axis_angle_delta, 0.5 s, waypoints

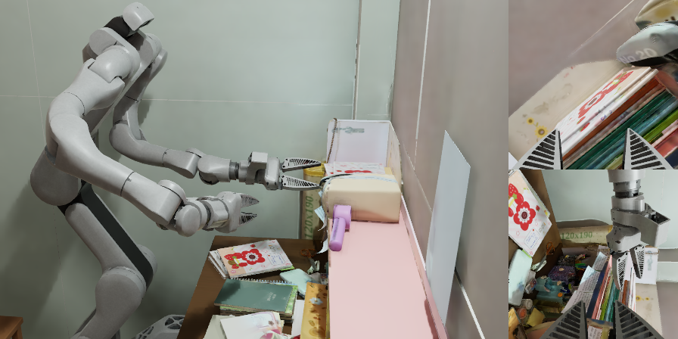R 390 -259 357, 43 86 -29, 13 26 96, 29. L 561 -2 364, 100 -1 -2, -1 -76 -65, 69. Camera 543 -1768 1023, -9 93 -34, 100 10 0

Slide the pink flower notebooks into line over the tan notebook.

right position: 0.0 0.0 0.0; gripper: 3.0
left position: 0.0 -0.1 0.6; rotation: -1.00 -0.02 0.01 40.8; gripper: 7.2
